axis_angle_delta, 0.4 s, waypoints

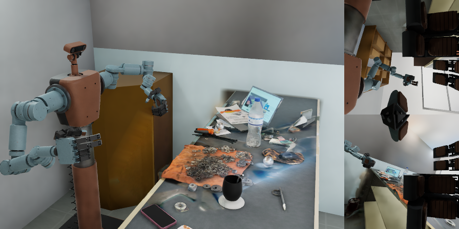R 423 -479 254, 20 98 0, -97 20 15, 70, tips -74 -65 114, -91 -146 119, -68 -159 116, -14 -81 61, 5 -92 52. L 412 152 196, -54 -83 -14, 75 -40 -52, 69, tips -75 69 111, -87 149 116, -63 161 113, -12 83 62, 8 92 54. Base. Head 0 21. Camera 1254 -1603 850, -35 87 -34, 93 37 0

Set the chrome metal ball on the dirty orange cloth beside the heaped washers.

right gripper: 7.2; thumb: 0.0 0.0 0.0; index: 0.0 0.0 0.0; middle: 0.0 0.0 0.0; ring: 0.0 0.0 0.1; little: 0.0 0.0 0.1
left position: 0.0 0.0 0.0; rotation: 0.00 -0.70 0.71 0.1; gripper: 7.1; thumb: 0.0 0.1 -0.1; index: 0.0 -0.1 0.0; middle: 0.0 0.0 0.0; ring: 0.0 0.0 -0.1; little: 0.0 0.0 -0.1
base: 2.1 0.1 0.1
